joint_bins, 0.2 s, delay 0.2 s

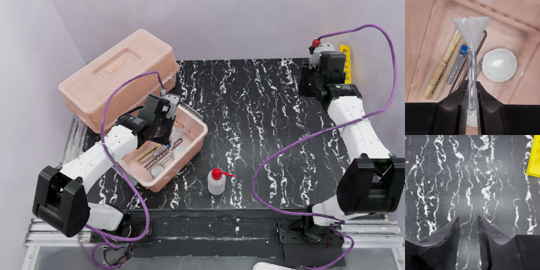R joints 0 86 74 -25 0 1, 428 -302 226, 81 1 -59, 0 -100 -1, 23. L joints -28 78 57 -35 -5 -6, 293 165 129, 54 -18 -82, -34 -94 -2, 10. Camera -176 11 941, 50 3 -86, 1 -100 -3

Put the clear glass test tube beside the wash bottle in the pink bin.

128 128 128 128 128 128 64 136 130 112 146 135 137 0
